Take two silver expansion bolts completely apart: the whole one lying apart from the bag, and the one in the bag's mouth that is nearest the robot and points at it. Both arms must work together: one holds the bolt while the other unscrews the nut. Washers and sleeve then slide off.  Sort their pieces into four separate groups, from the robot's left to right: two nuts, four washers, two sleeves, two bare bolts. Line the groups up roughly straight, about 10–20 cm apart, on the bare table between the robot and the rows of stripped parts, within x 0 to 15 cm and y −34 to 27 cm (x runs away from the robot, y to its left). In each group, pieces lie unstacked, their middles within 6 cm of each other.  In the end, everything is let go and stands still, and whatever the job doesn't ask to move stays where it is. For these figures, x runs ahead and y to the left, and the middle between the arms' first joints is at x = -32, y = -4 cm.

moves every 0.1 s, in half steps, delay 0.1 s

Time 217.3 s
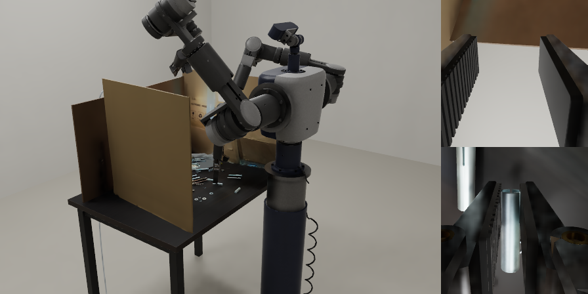C520 R496710706493599492494491401010e538558741 L455582711473553580415526454033e456520566

R526522489503510490491e491520491
R515512494501506494491e494512495
R505504497e499504498
R503502500
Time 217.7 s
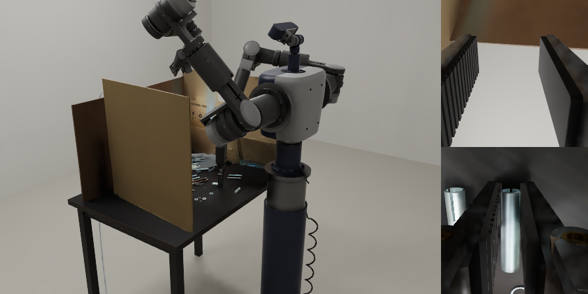C520 R500714704498600494487494401010e536561740 L455582711473553580415526454033e456520566

hold
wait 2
R500500500500500500518
R500500500500500500518
R500500500500500500516
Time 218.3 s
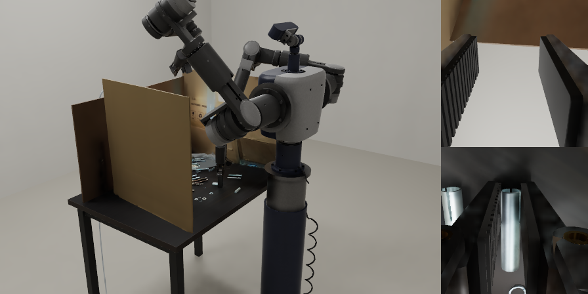C520 R500714704498600493487493401016e536561739 L455582711473553580415526454033e456520566

R500500500502500499505
hold
hold
hold
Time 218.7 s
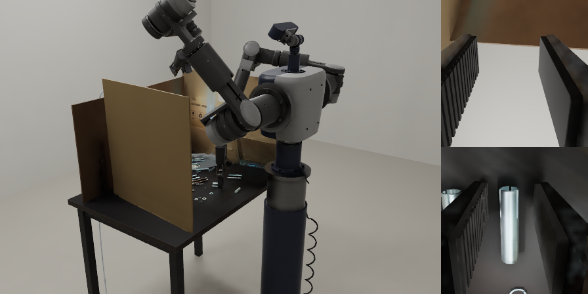C520 R500714704499600494487494401025e537560740 L455582711473553580415526454033e456520566

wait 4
R497450502e517464513
R497352502e551400533
R495330496e562386535
R489406498e536440516
R493476500
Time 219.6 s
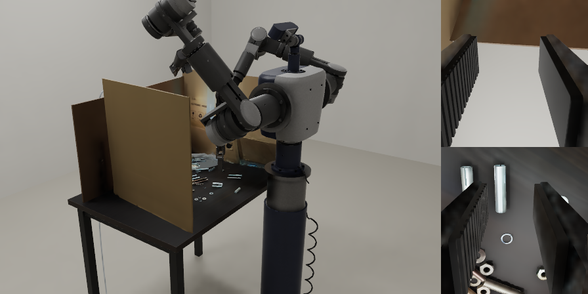C520 R500690703499600494487494401025e544547743 L455582711473553580415526454033e456520566

R500498503
hold
hold
hold
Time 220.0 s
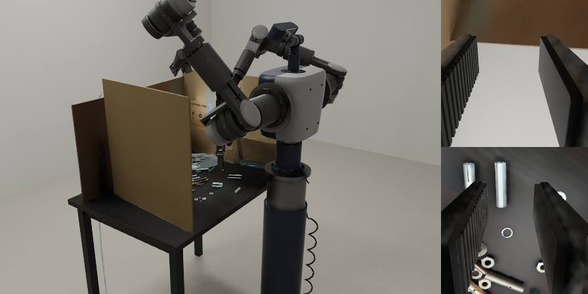C520 R500689703499600494487494401025e545545744 L455582711473553580415526454033e456520566

hold
hold
hold
hold
